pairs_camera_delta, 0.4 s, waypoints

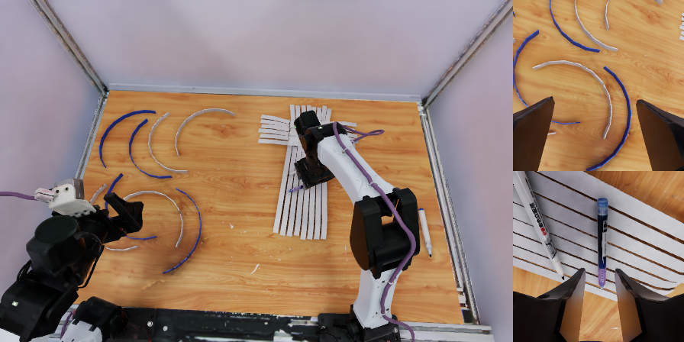R 143 32 866, 17 35 92, 35 85 -39, 31. L -308 85 669, 0 -62 79, 95 -25 -20, 87. Camera 855, 0 -41 -91

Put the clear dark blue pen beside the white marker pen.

R: position x=+5 y=+10 z=+14 rotation rx=+0.0 ry=-0.4 rz=-0.3 grip=+1 | L: position x=+0 y=+0 z=+0
